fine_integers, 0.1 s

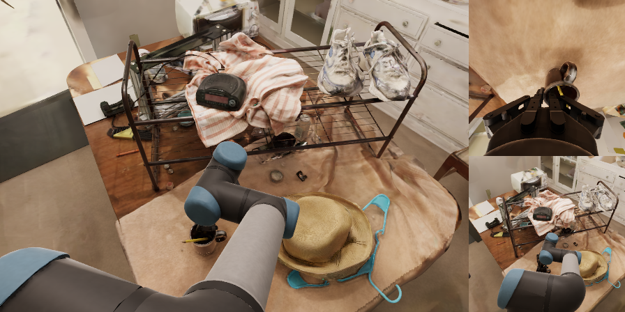R 438 301 84, -26 21 -94, -61 -79 0, 9. Camera 150 8 872, 54 33 -77, 52 -85 0
43788,30075,8375,-28252,9681,4905,901

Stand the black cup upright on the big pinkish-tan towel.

43776,30073,8257,-28273,9706,4979,2799
